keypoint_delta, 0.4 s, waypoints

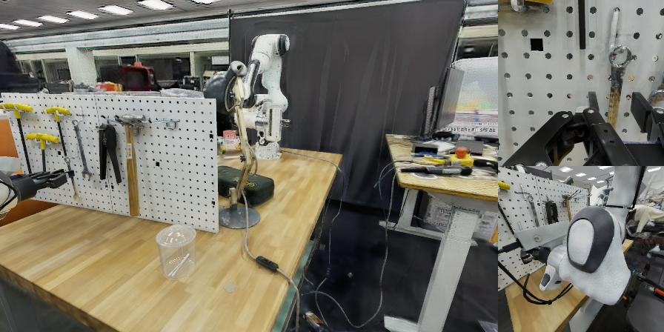R -607 284 795, 28 0 96, 96 -1 -28, 38. Camera 444, 0 30 95, 100 -1 0

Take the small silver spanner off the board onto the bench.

R502502507496500502504501499
